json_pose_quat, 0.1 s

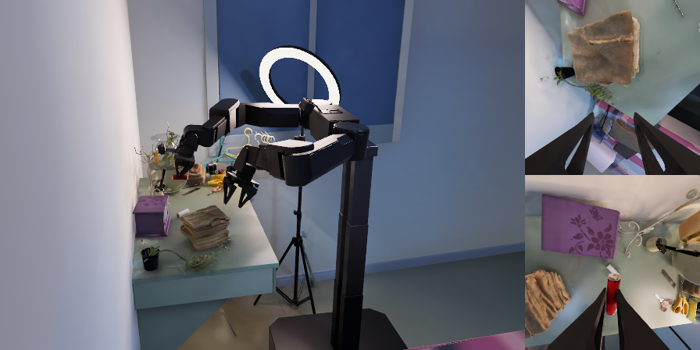R 686 -50 183, 31 -12 -94, 3 -99 14, 15. L 509 206 166, 40 15 -90, -84 -33 -43, 57. Base. Camera 658 1688 807, -16 -93 -34, -99 17 0
{"right": {"position": [0.686, -0.050, 0.183], "rotation": [0.067, 0.985, 0.028, 0.156], "gripper": 0.015}, "left": {"position": [0.509, 0.206, 0.166], "rotation": [0.180, -0.805, 0.551, -0.127], "gripper": 0.057}, "base": [0.000, 0.000, 0.000]}

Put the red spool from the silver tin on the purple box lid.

{"right": {"rotation": [0.067, 0.985, 0.027, 0.155], "gripper": 0.007}, "left": {"rotation": [0.180, -0.806, 0.550, -0.127], "gripper": 0.058}, "base": [0.009, -0.004, 0.017]}
